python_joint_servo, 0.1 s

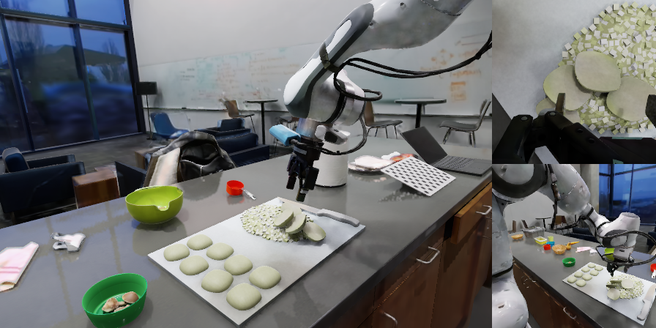R joints -6 2 -9 -131 21 140 90, 546 -103 130, 20 18 -96, 85 -52 7, 81. Camera 51 507 429, 73 -64 -26, -67 -74 -4
arm.servo_j([-0.103, 0.030, -0.148, -2.286, 0.375, 2.446, 1.579])
arm.gripper.move(0.081)

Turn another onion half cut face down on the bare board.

arm.servo_j([-0.107, 0.067, -0.141, -2.282, 0.598, 2.463, 1.413])
arm.gripper.move(0.082)
